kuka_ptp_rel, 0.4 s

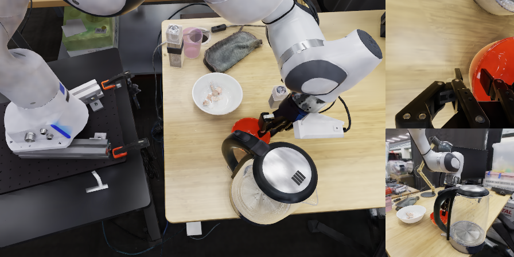R joints -25 47 8 -94 -12 120 -95, 555 -199 39, -33 1 -94, -94 10 33, 34. Camera 260 -447 709, 13 43 -89, 96 -28 0

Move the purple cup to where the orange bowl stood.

PTP_REL {A1 -0.13, A2 0.11, A3 0.15, A4 0.28, A5 -0.15, A6 -0.35, A7 0.06}
GRIP(40.2)
